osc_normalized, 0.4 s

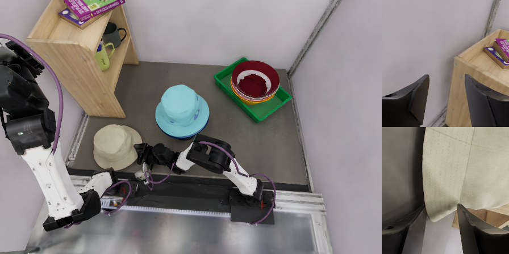R 185 228 31, 14 93 -33, 8 32 94, 42. L 216 451 570, 73 66 19, 66 -75 9, 50. Camera -164 -47 958, 47 3 -88, 7 -100 0

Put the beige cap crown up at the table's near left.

[-0.006, -0.024, -0.011, -0.113, 0.020, 0.007, -0.15, 0.000, 0.000, 0.000, 0.000, 0.000, 0.000, -0.17]
